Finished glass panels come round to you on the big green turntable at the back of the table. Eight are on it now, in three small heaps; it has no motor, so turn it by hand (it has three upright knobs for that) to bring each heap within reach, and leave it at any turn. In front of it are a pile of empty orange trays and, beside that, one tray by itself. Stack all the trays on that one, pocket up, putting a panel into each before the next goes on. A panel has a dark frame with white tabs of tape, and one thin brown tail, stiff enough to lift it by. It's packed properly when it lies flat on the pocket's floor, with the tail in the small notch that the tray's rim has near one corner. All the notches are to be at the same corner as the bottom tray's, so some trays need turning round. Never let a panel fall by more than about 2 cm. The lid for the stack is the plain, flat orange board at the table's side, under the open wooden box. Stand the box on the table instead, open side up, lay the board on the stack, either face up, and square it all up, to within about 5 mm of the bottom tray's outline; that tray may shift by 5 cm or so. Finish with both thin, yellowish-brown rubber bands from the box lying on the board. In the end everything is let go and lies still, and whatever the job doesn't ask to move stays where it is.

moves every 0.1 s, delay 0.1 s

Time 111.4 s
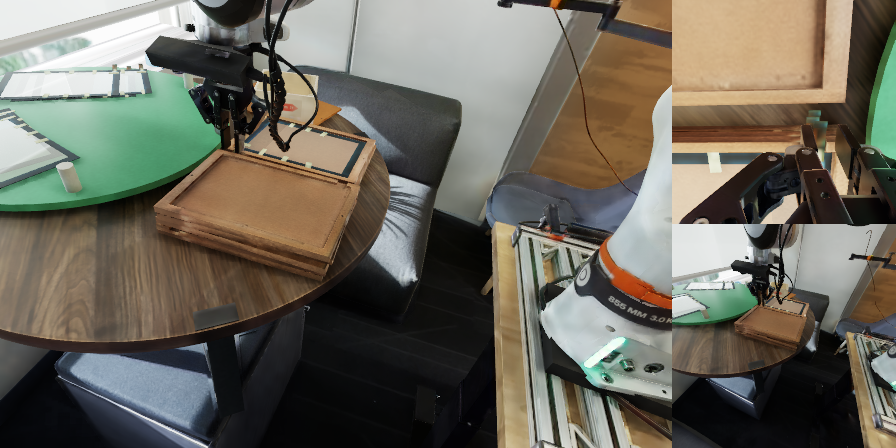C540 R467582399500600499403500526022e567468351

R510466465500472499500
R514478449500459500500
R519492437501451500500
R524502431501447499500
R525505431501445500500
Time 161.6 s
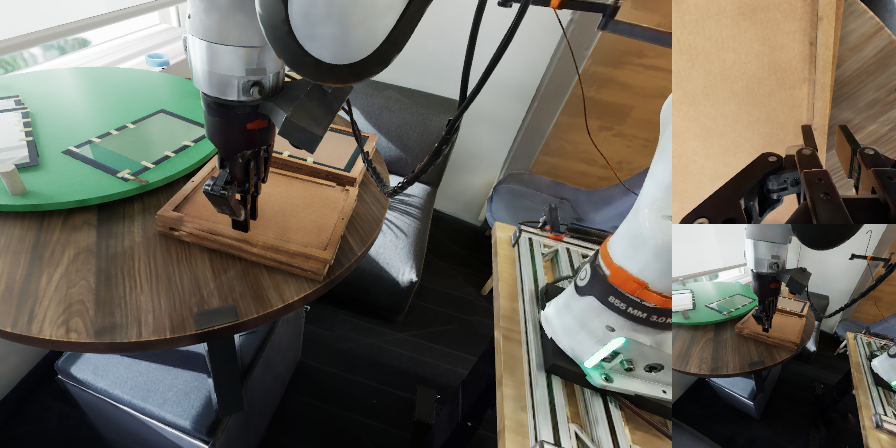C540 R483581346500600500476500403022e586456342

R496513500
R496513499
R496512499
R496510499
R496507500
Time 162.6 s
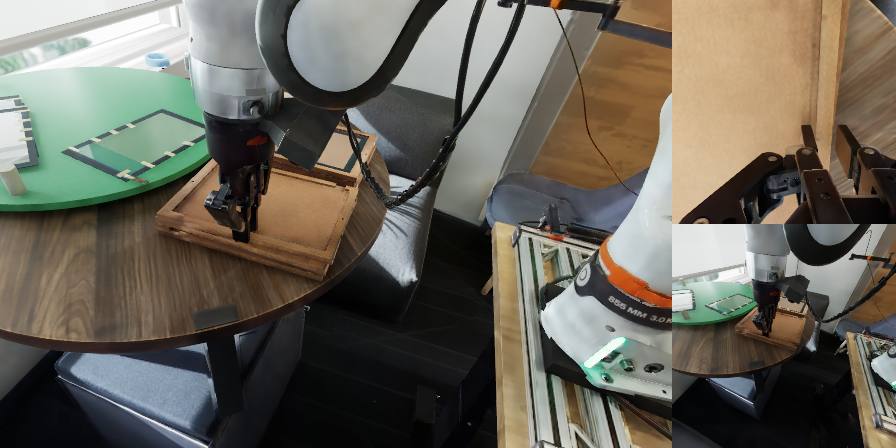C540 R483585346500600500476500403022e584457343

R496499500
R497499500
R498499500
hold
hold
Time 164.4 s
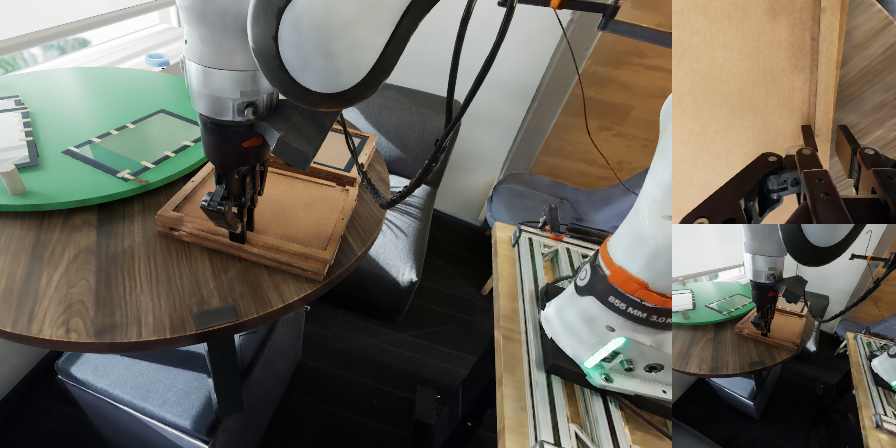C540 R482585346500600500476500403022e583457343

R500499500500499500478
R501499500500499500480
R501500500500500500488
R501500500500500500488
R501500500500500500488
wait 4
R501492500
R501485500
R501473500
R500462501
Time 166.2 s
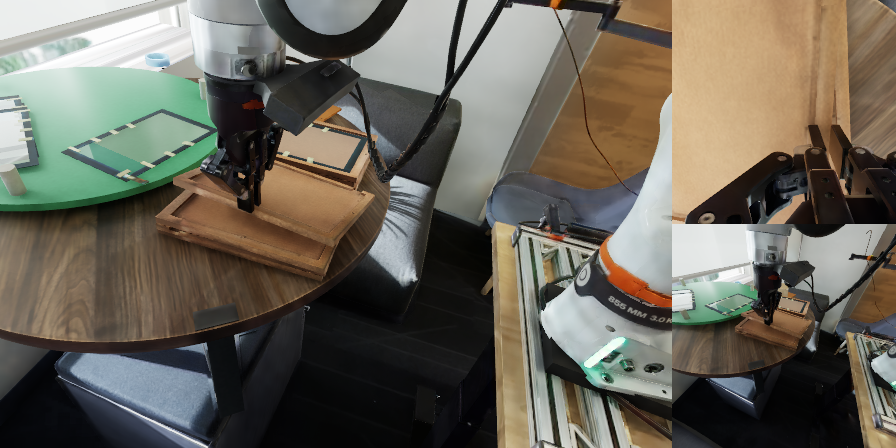C540 R483576353501600501452501413012e588455343

R514492545498549501490
R517495547498551501490
R518498546497550501494
R517500541497548501500
R516501536497548501500
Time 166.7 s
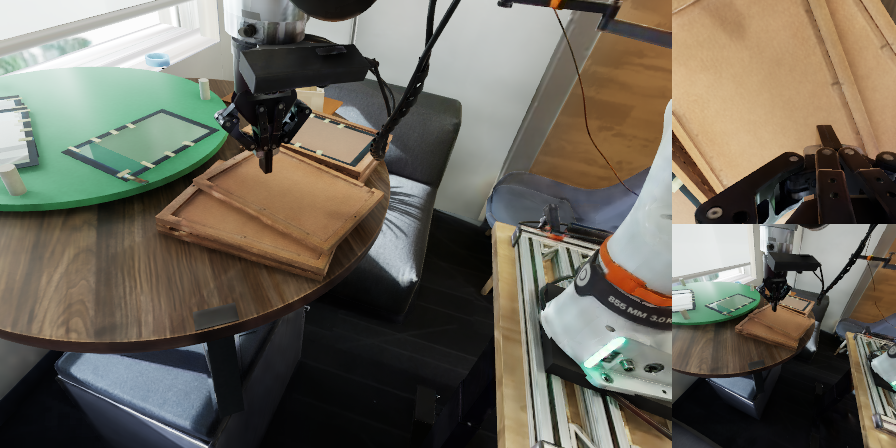C540 R487574372500600501411501455000e591455345

R500500500500500500500
R500500500500500500500
R498500493500496500500
R499500498
hold
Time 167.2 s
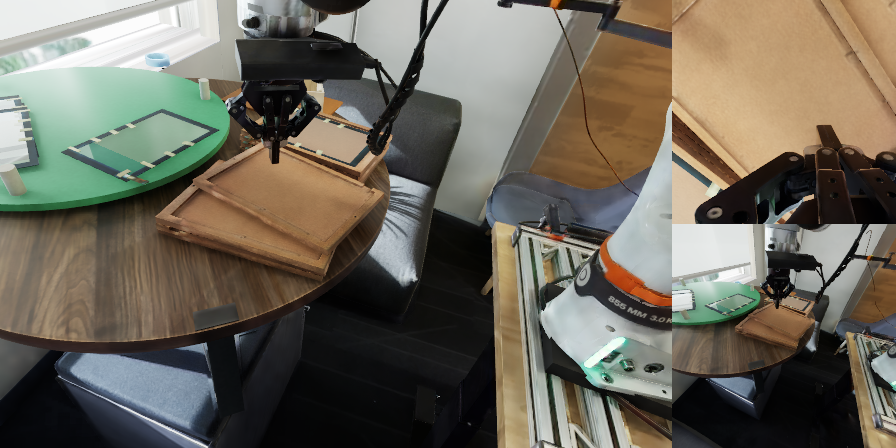C540 R488574375500600501406501465000e591455346

hold
R499500507500504500500
R498500514500506500500
R495500532500513500514
R493500549500519500506
R489502564500524500509
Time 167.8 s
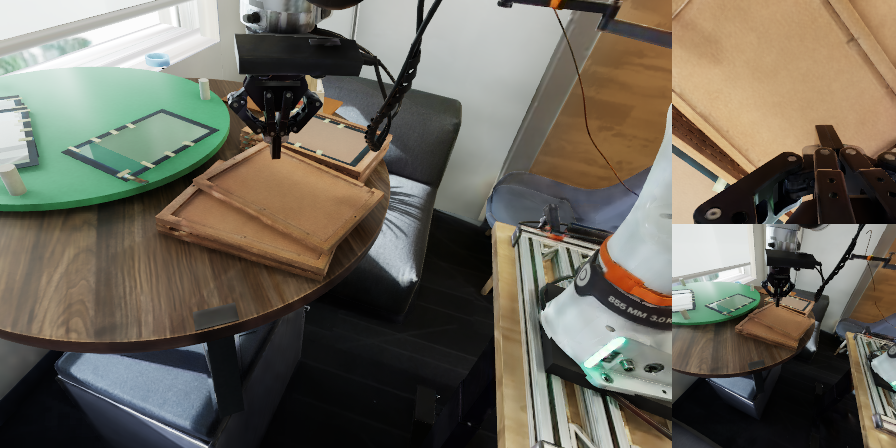C540 R488573381500600501403500475010e590455348

R486505572499527500500
R483508574499529499510
R481509573498530499506
R479509571498530500509
R478509570497530500505
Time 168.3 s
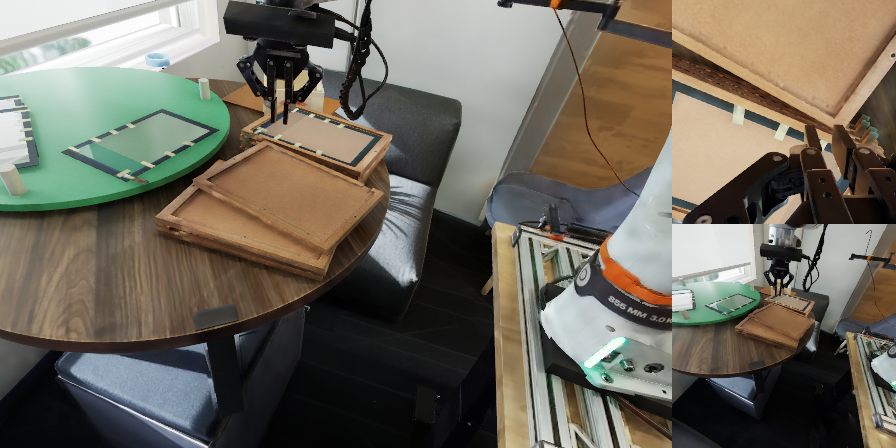C540 R486572411500600503401500513019e583460356

R478509567497529501509
R478509565497528501505
R480509551497522501505
R481509538497517501500
R484509521497510501500
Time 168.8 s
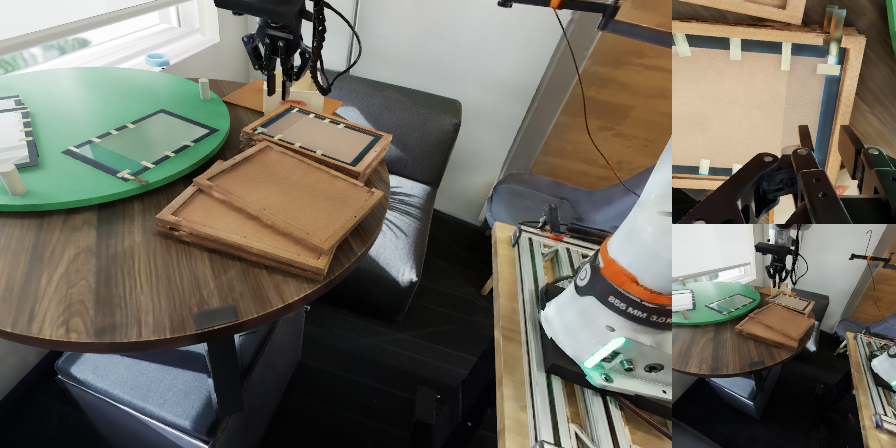C540 R483572432501600503408500540027e575465362

R486509509497506501500
R489508503497504501500
R491507500497503501500
R492507500497502501500
R493507499497502501500
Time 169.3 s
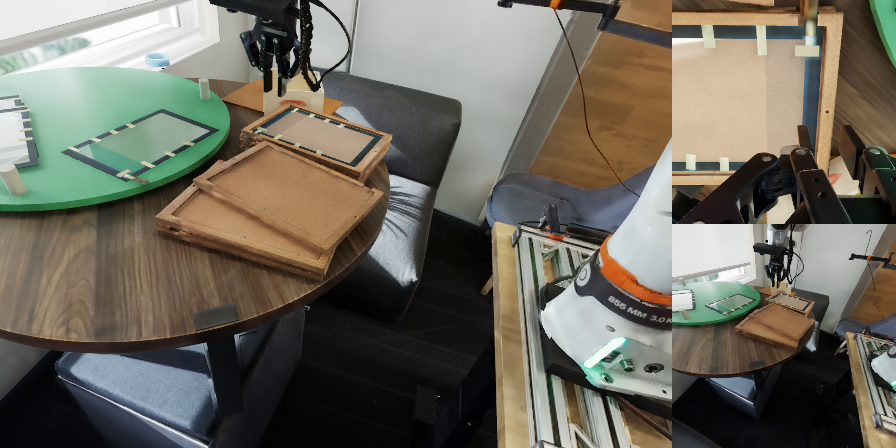C540 R481572434501600502410500543027e572468364

R494507500498502501500
R496505501
R498503501
hold
hold
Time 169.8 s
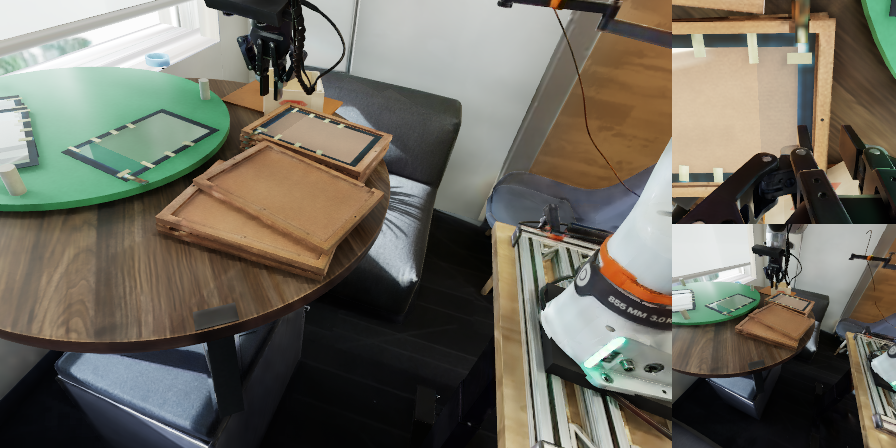C540 R479574434501600500410500544027e571469365

R500498499
R500498499
hold
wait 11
R502500499
R502501499
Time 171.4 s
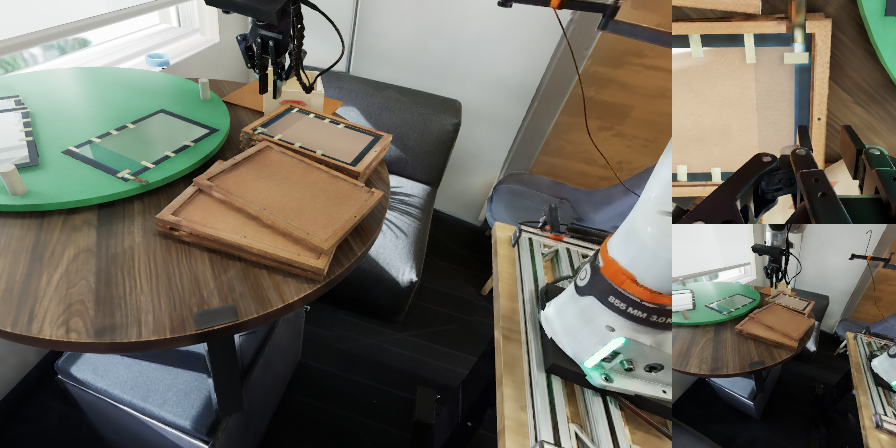C540 R479574434500600500410500544027e571469365

R502501499
R502501499
R499506496
R496511494499499500500
R494517493
R492520494
R490521497
R489519500
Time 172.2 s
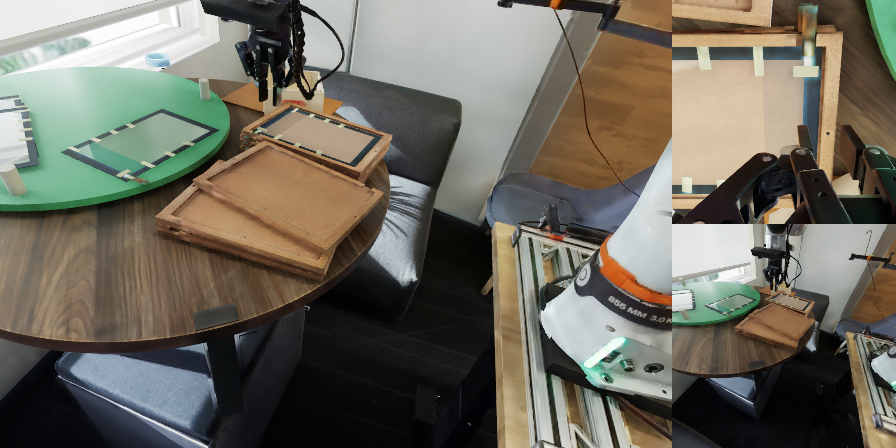C540 R479578430502600498410502543027e570470365

R489518503
R489517504
R490517504
R490514504
R491515504
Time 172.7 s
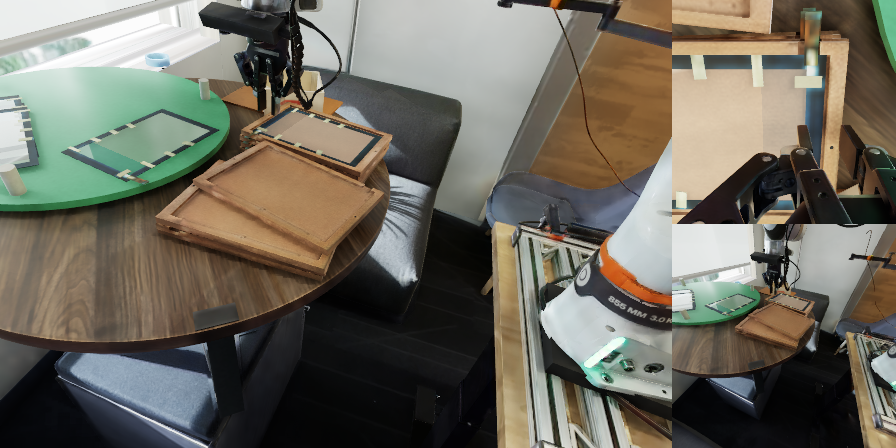C540 R479581430502600498410503543027e569471366

R491515504
R491514504
R491512504
R490510505
R490508505
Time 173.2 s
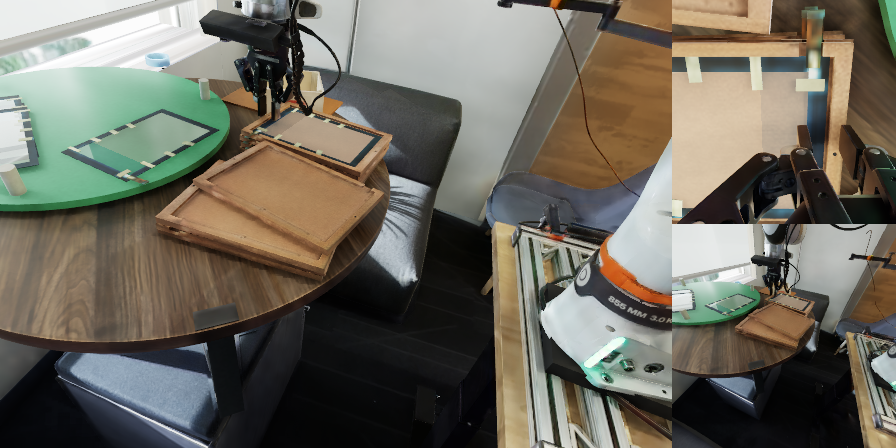C540 R479583430502600498410503543027e568472366

R490507505
R490507505
R490507505
R492507504
R494505503
R496502502
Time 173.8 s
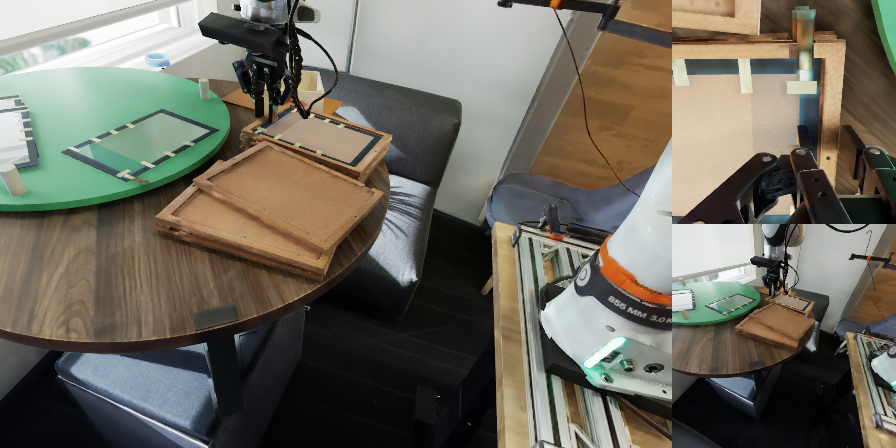C540 R477585430500600499410501544027e567472366

R497499501
R498499501
hold
hold
hold
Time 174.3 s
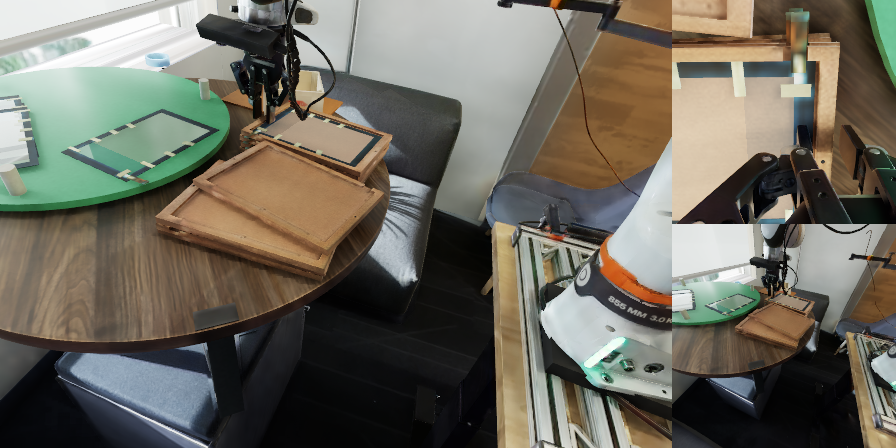C540 R476585431500600500410500544027e567473366

hold
R501500500500499499472
R501500500500499499472
R501500499500499499475
R502500500500499499484
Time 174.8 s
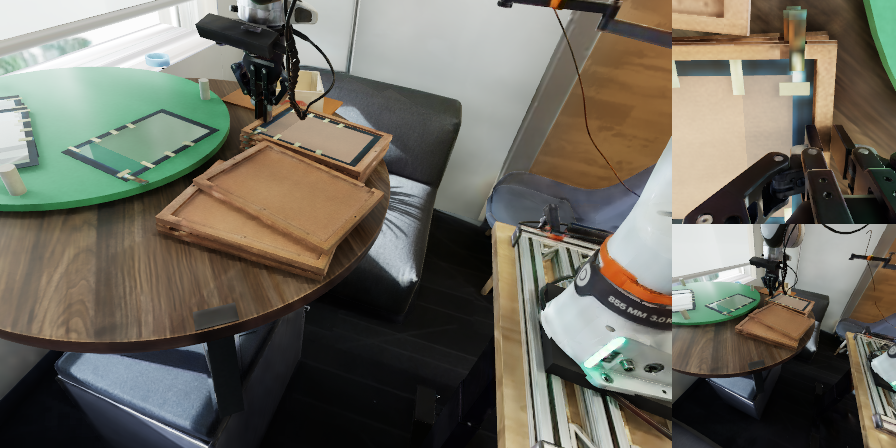C540 R476585431500600500410500544012e567473366

R502500500500499499488
R502500500500499499488
R502500500500499499488
hold
hold
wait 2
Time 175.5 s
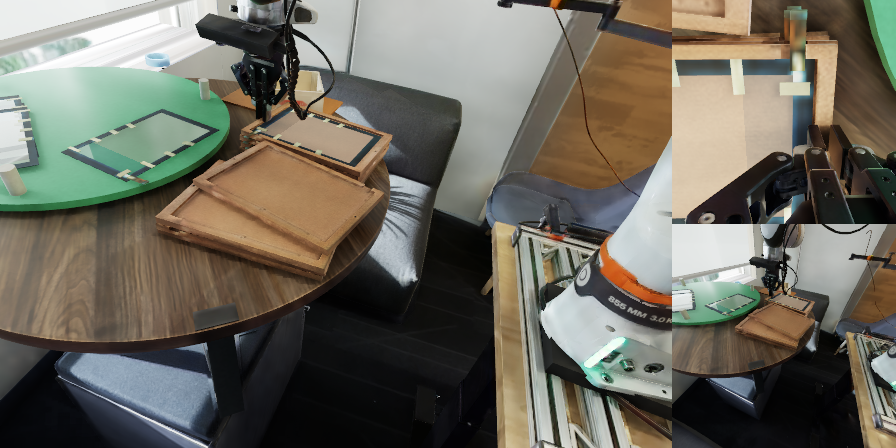C540 R476585431500600500410500543012e566473366

R501500498
R501500497500499499490
R500500496500498500490
R500500494
R500500493500497500490
R499500492500496500490
R499500492500496500490
R500500491500496500490
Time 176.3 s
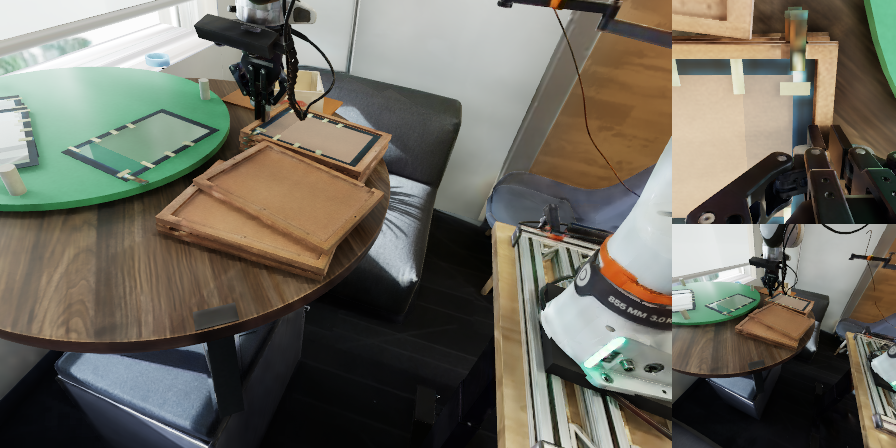C540 R475585430500600500409500540012e566473366

R500500491500497500490
R500500491500497500490
R500500490500497500490
R500500489500496500490
R500500489500496500490
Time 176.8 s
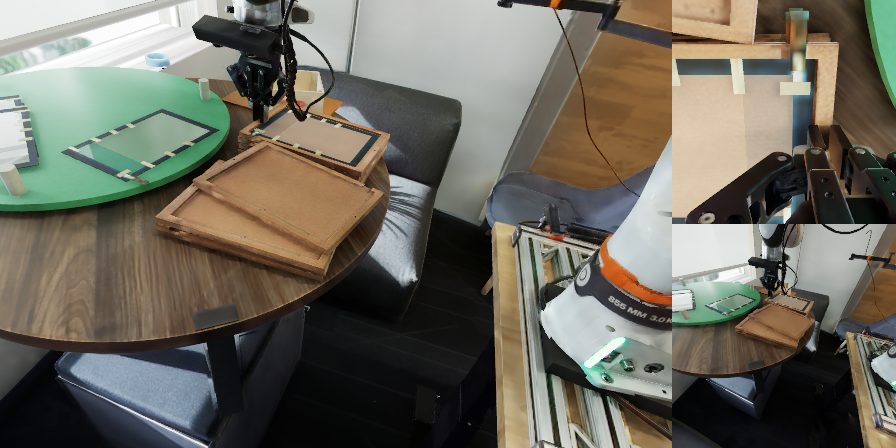C540 R475585429500600500408500538012e566473366

R500500489500496500490
R501500490500497500490
R502500491
R502500491
R502500492
